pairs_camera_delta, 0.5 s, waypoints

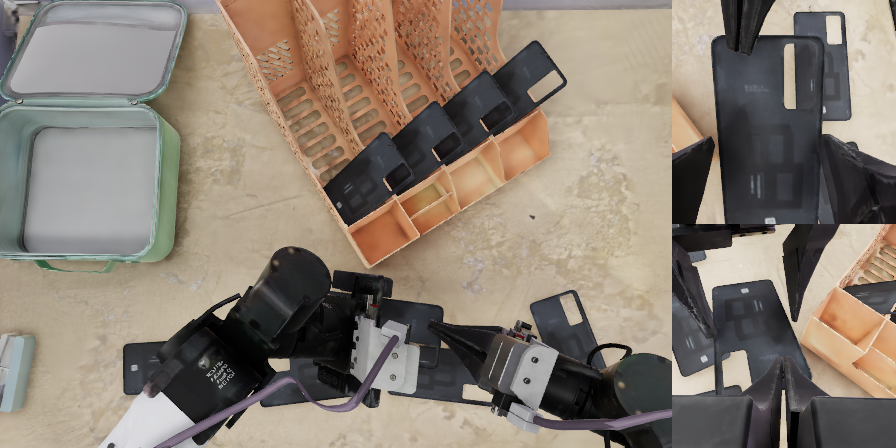R 114 119 519, -88 -33 33, 36 -93 2, 1. L 55 129 561, 84 16 51, -11 99 -12, 76. Camera 713, -2 -13 -99

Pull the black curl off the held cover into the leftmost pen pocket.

R: position x=-5 y=-44 z=-6 rotation rx=-5.7 ry=+8.9 rz=+7.5 grip=-1 | L: position x=-87 y=-29 z=+12 rotation rx=-1.8 ry=-5.9 rz=-2.7 grip=-16
